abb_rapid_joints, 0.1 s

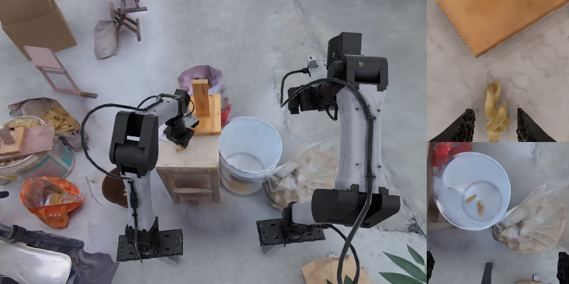R joints -12 78 100 -85 -5 -12, 277 -275 312, 46 -1 -89, 0 -100 1, 94. L joints -17 119 84 -55 0 18, 368 118 21, 0 0 -100, -59 -81 -1, 36. Camera -141 19 834, 53 -3 -85, -10 -100 -2
T_ROB_R: MoveAbsJ [-12.5,78.0,99.7,-84.8,-4.9,-11.6], vmax, fine, tool0;
T_ROB_R: g_MoveTo 94.0;
T_ROB_L: MoveAbsJ [-17.3,119.2,84.5,-54.8,-0.3,18.5], vmax, fine, tool0;
T_ROB_L: g_MoveTo 35.7;

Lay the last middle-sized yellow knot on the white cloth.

T_ROB_L: MoveAbsJ [-17.3,119.3,83.1,-54.3,-0.4,18.4], vmax, fine, tool0;
T_ROB_L: g_MoveTo 34.8;
